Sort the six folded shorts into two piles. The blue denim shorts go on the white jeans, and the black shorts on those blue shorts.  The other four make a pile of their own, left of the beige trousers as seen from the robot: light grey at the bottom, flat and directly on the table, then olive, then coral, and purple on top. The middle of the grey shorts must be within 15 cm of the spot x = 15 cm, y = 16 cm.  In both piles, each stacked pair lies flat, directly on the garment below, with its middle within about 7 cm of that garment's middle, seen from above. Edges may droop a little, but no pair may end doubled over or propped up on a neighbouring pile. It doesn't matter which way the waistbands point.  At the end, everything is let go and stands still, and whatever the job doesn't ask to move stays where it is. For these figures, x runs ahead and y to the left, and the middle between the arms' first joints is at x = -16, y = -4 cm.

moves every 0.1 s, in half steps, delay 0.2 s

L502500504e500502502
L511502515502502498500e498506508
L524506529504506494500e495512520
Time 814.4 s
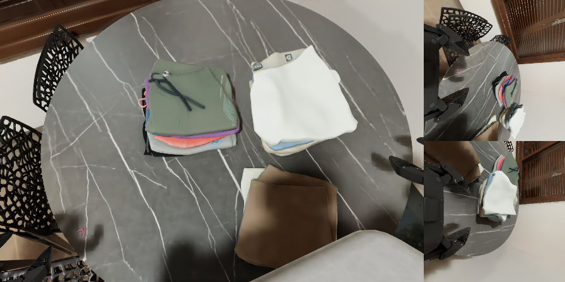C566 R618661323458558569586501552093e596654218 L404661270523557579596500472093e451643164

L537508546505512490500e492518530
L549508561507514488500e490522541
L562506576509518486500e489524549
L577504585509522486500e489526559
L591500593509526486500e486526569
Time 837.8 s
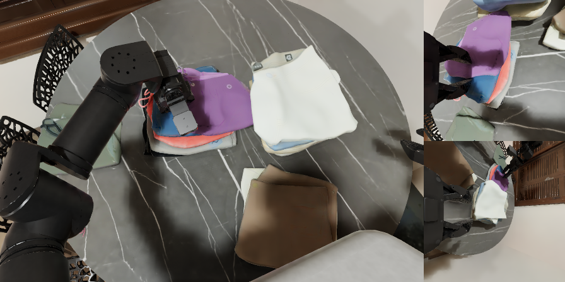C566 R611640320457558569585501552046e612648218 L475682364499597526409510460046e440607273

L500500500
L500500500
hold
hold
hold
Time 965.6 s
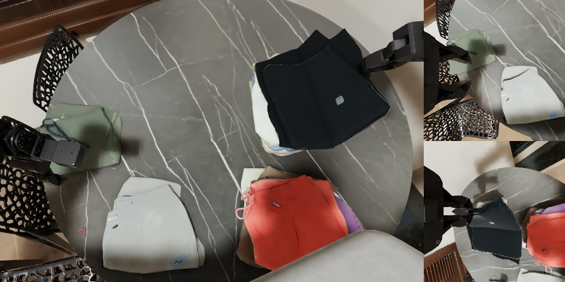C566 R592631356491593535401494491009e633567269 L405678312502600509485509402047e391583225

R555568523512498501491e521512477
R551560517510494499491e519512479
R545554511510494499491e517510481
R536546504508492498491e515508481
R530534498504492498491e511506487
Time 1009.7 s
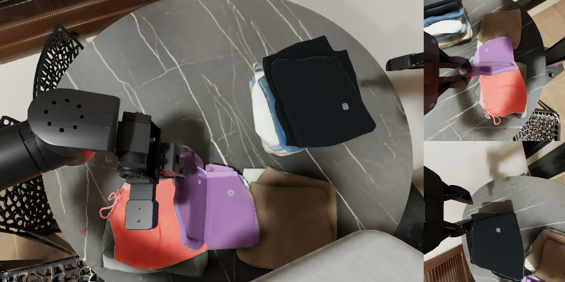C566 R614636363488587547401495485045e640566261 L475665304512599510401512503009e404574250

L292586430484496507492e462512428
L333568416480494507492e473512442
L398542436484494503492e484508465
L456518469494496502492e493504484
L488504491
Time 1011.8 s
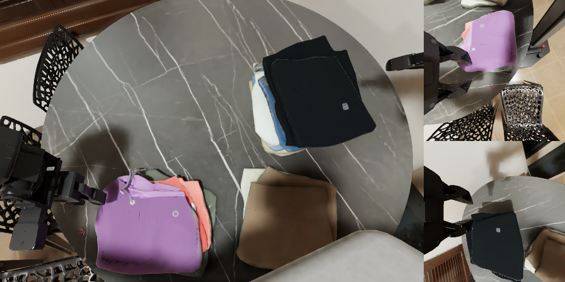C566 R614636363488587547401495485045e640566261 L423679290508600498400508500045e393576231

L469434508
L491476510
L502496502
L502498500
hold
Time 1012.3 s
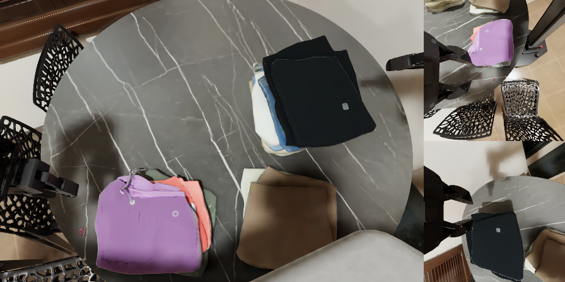C566 R614636363488587547401495485045e640566261 L415662290508600500400508499046e392572226

L504498500
hold
hold
hold
hold
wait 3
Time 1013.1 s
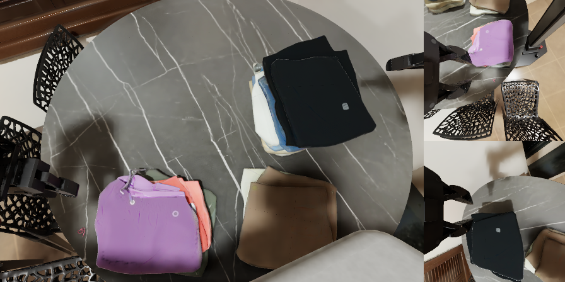C566 R614636363488587547401495485045e640566261 L416662290508600500400508499046e392572226

hold
hold
hold
hold
hold
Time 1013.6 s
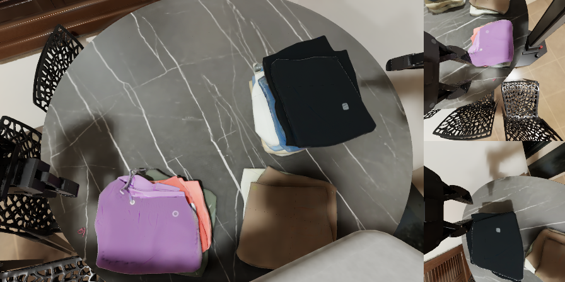C566 R614636363488587547401495485045e640566261 L416662290508600500400508499046e392572226

hold
hold
hold
hold
hold
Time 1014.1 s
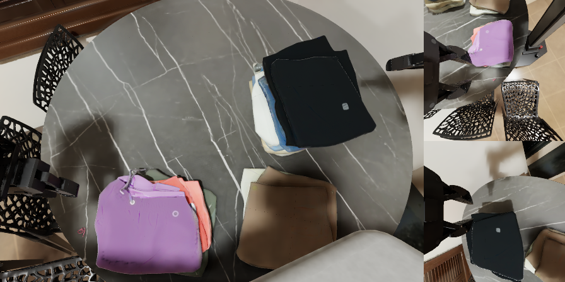C566 R614636363488587547401495485045e640566261 L416662290508600500400508499046e392572226

done
